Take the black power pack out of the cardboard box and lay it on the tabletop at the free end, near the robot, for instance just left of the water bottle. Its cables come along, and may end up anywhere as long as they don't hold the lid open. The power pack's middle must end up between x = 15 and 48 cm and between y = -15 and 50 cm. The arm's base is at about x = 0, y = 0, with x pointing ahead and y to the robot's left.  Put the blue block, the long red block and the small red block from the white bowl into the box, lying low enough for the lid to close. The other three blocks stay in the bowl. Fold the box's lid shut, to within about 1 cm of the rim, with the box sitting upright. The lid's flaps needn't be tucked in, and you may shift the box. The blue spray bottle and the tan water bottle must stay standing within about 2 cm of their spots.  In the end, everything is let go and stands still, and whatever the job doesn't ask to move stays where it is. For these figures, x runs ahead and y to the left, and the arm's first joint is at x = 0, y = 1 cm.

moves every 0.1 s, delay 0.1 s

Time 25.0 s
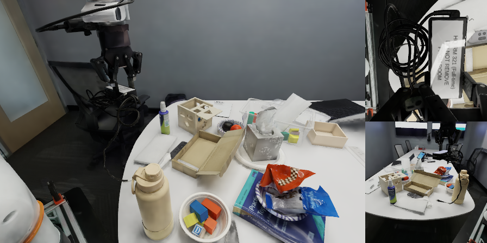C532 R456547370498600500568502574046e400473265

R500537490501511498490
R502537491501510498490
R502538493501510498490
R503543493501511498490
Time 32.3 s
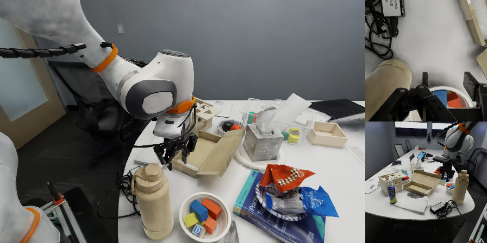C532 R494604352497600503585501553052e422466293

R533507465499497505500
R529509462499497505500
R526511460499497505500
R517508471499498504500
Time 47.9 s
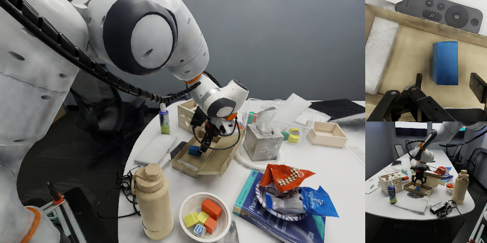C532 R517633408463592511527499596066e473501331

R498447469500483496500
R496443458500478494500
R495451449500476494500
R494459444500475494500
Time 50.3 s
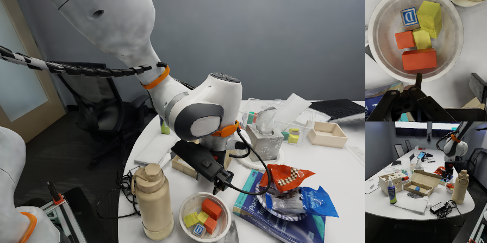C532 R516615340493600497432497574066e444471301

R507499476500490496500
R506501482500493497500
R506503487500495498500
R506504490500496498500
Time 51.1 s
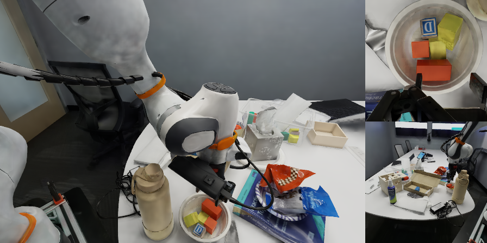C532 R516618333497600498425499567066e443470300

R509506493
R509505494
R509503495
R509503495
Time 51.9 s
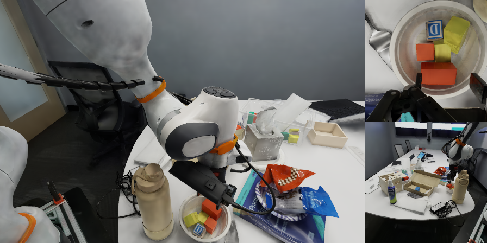C532 R517620331498600497424500565066e444471300

R504500502
R502500502
hold
hold
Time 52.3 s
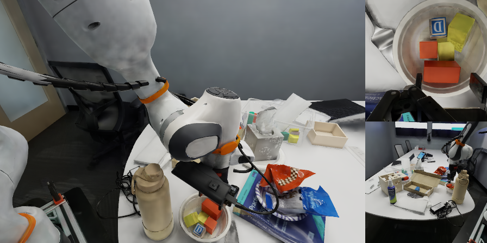C532 R518620331498600497424500565066e446471300

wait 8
R498507500500502500500
R498514500500503500500
R498517500500504500500
R500520501501504500500
R501519501501504499500
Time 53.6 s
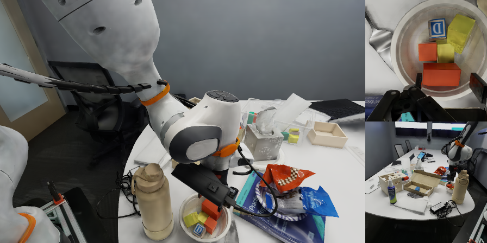C532 R517622331497600497424500565066e447472301

R502517501501504499500
R502514501501504499500
R503513501501503499500
R503512501501503499500
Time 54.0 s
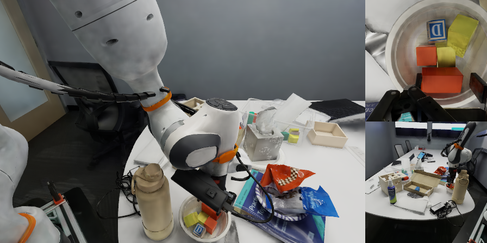C532 R517627331496600497425499566066e451473302

R504512501501503499500
R504511501500503499500
R505508501500503498500
R505506501500503498500
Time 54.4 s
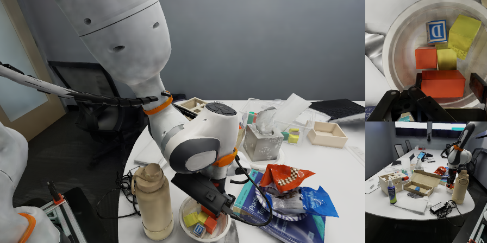C532 R517629331496600497425499566066e453474303

R504504501501503498500
R504503501501502498500
R504502501
R502502501
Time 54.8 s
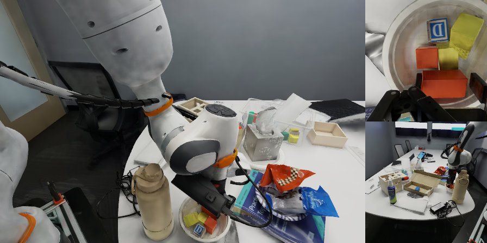C532 R517630331497600497426500567066e454475303

R501502501
hold
hold
hold
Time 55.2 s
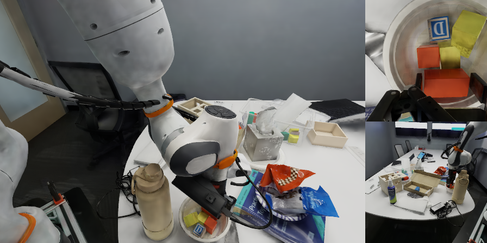C532 R518631331498600497426500568066e454475304

hold
hold
R500499499500500500460
R500499499500501500460
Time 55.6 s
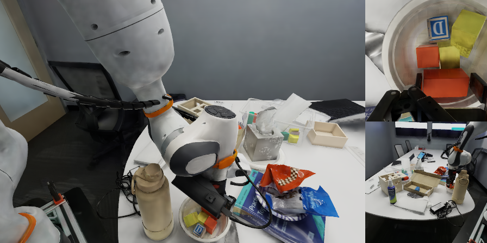C532 R518631331498600497426500568064e454475304

R500499500500500500460
R499499500500500501460
R499499500500500501460
R499499500500500501460
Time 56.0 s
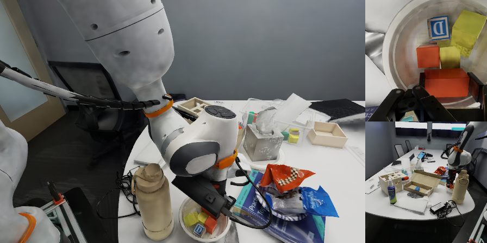C532 R518631331498600497427500568058e454475304

hold
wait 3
R499490500
R499481500
R499467500
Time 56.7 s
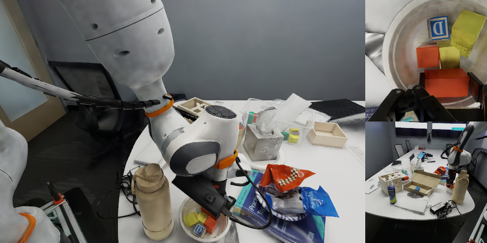C532 R518630331497600497427500569058e454475303

R499454500
R497445505
R494441510
R493456509
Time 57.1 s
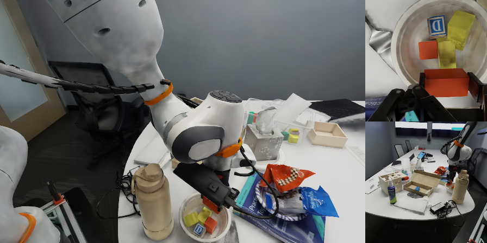C532 R519618332497600497428500569058e446471300

R493472506
R494487501
R494497499
R494500498
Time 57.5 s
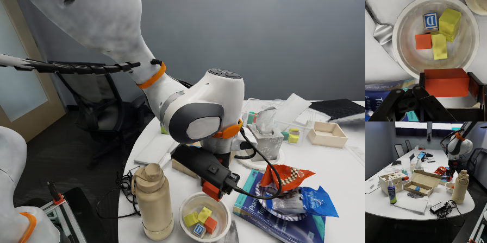C532 R518611334497600498427500568058e439469298

R495500499
R497498499
R499497499
R500497499
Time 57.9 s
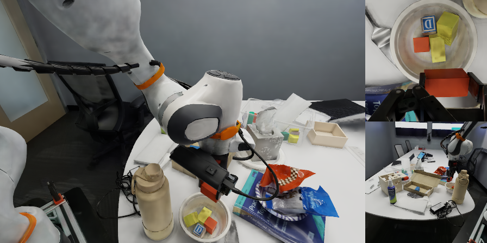C532 R517612334497600497427499568058e439469298

R500498499
hold
hold
hold
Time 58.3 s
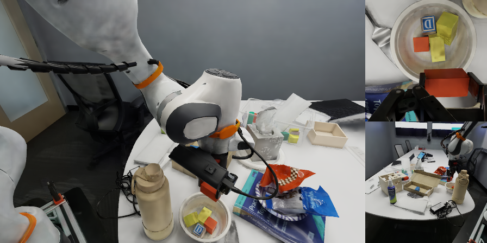C532 R517611334497600498427500568058e438469298

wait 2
R498497510500498500490
R494493521500496499490
R491491534500494499490
R489489543501492499490
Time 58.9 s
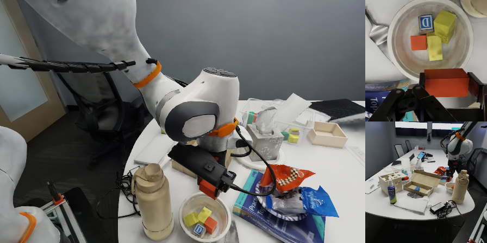C532 R515610337498600498424500565058e437468298

R489489546501493500490
R491492549501493500490
R493496551500493500490
R495499551500494500490
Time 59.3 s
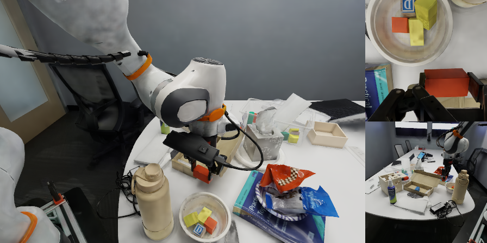C532 R512607348499600499419500558058e436468299

R497504553500494501490
R499509554500494501490
R500512555500494501490
R501514556500493501490
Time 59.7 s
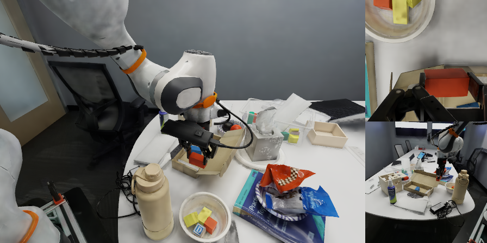C532 R509606362500600500414500551058e437469303

R501515556499493501490
R502516555499493500490
R503522553499493500490
R503528551499492500490
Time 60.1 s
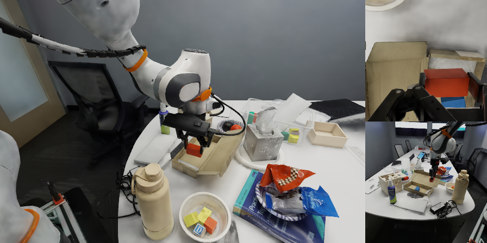C532 R507608376499600501410499544058e442471308

R504531545499493500490
R505539539499493499490
R506546535500493498490
R506545530500494498490
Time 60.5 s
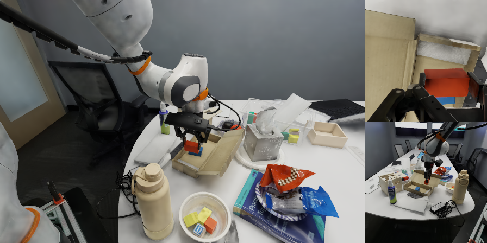C532 R506615388498600501406498534058e449476315

R506545526500495498490
R506541523500496498490
R507535521501497497490
R507531517501498497490
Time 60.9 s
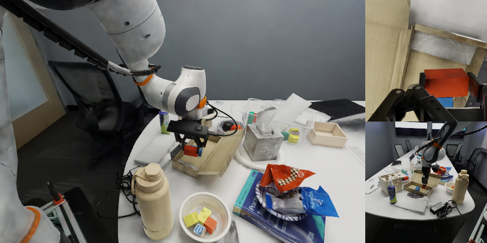C532 R505625392497600501404497529058e455481321

R508528513
R508525511
R508521509
R507520509
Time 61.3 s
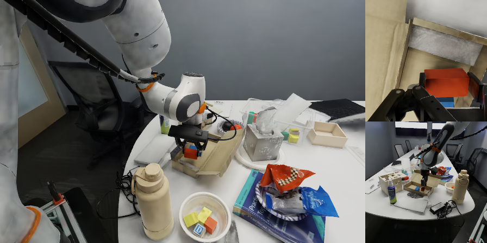C532 R505629393497600502404497528058e458484323

R507520509
R507520509
R507521508
R507520508
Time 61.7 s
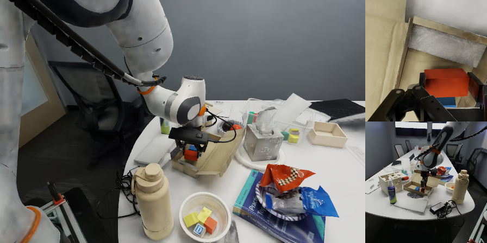C532 R505631394497600502404497528058e459485324

R506517508
R506514508
R506512508500501497490
R506511508500501497490
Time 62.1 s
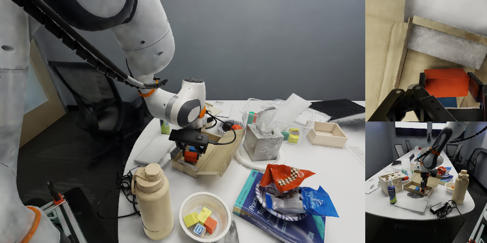C532 R506633394497600502404497528058e460486325

R506511507499501497490
R505511506
R503508505
R502505503
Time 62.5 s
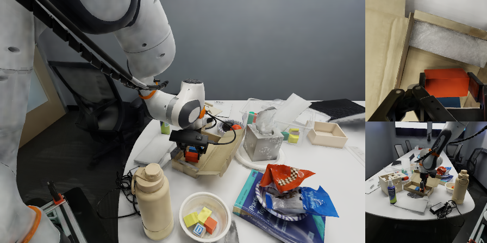C532 R507636395500600501404499529058e461488327

R502501501
hold
hold
hold
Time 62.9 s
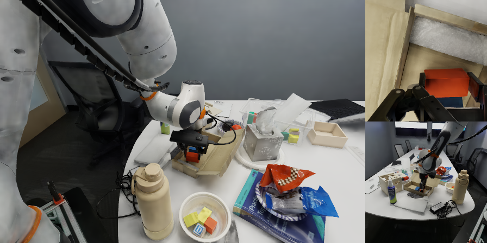C532 R507636396500600501404500529058e461488328

R499499498
R499499498
R499499498
R499499498
R499499498
R499499498
R499499498500500500514
R499499498500500500508
R499499498500500500508
R499499498
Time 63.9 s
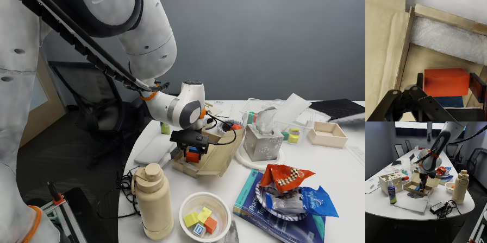C532 R507636396500600501404500529065e461488328

hold
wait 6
R500488500
R500478500
R500465493501494500500
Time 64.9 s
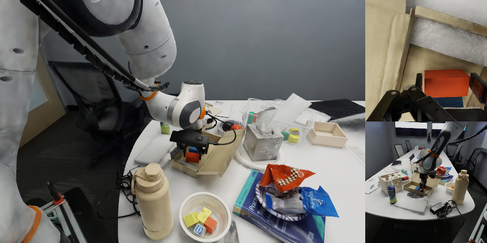C532 R508635396500600501404500529066e461488327

R499455485500489501500
R499447473500482502500
R498442465500478503500
R497447456500475503500
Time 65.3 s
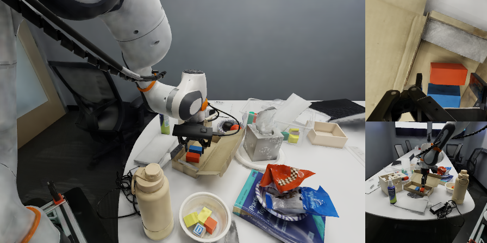C532 R510622391502600503401501516066e455481319

R496454450501473503500
R493470447501475503500
R492482447501476503500
R491490454501479503500
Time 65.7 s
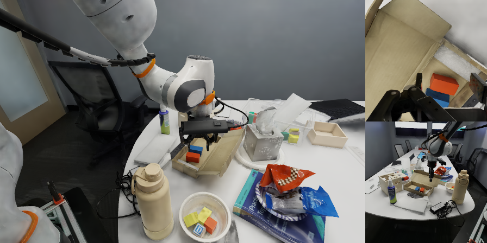C532 R512611376501600503400501491066e447473309

R492495456501480503500
R494496458502481503500
R495496459502481503500
R497496458502481502500
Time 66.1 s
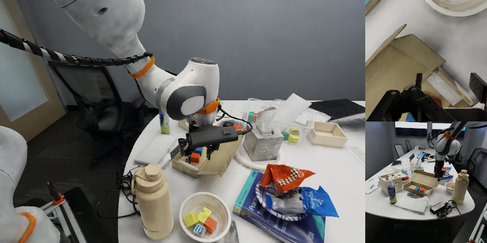C532 R511611363499600503403499475066e442471305

R499496457503481502500
R499496459503481501500
R501497458503481501500
R503498458503481501500
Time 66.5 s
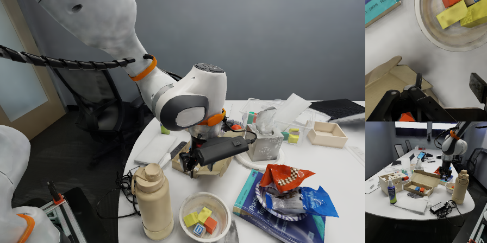C532 R512611347497600503410498455066e438469300

R504499462503482501500
R507504463503481501500
R510507464504480502500
R512509467504481502500
